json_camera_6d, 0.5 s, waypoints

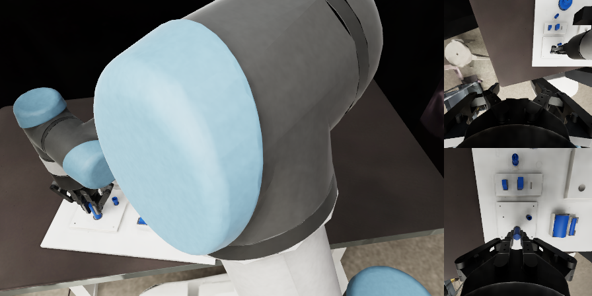R -284 127 775, 2 67 74, 99 7 -10, 15. L -491 56 586, 3 68 74, 99 7 -10, 85. Camera 708, -2 -68 -74
{"right": {"position": [-0.284, 0.127, 0.775], "rotation": [0.118, -0.736, 0.666, 0.993, 0.071, -0.097], "gripper": 0.015}, "left": {"position": [-0.491, 0.056, 0.586], "rotation": [0.118, -0.734, 0.669, 0.993, 0.070, -0.098], "gripper": 0.085}}

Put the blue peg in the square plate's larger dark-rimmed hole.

{"right": {"position": [-0.284, 0.130, 0.779], "rotation": [0.118, -0.735, 0.667, 0.993, 0.072, -0.095], "gripper": 0.000}, "left": {"position": [-0.491, 0.056, 0.586], "rotation": [0.118, -0.734, 0.669, 0.993, 0.070, -0.098], "gripper": 0.085}}
